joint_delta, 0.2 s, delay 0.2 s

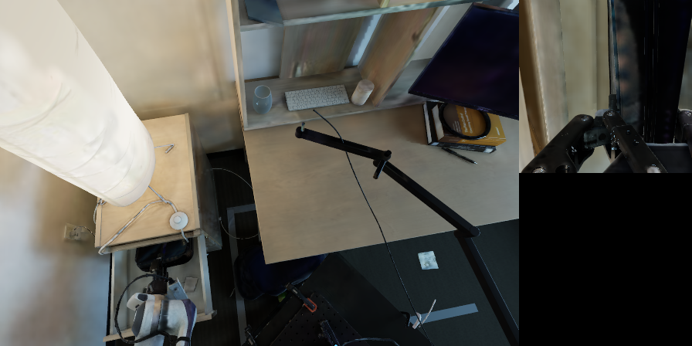R joints 61 84 -39 -89 -67 156 64, 645 176 -106, 71 -49 -50, -41 29 -87, 42. Camera 324 -60 981, 26 -27 -93, -71 -70 0

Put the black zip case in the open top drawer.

R492508504520486489503460
